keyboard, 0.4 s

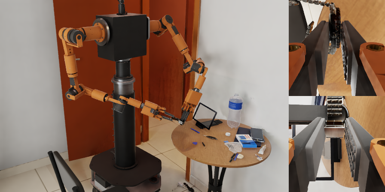R 169 781 1742, 93 37 -7, -38 91 -14, 18. L 249 785 1739, -38 91 -14, 85 41 33, 11. Base. Camera 898, 0 34 94, 100 0 0

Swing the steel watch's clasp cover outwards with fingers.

R> r2 w4 k3 e8 l1 z10 L> x7
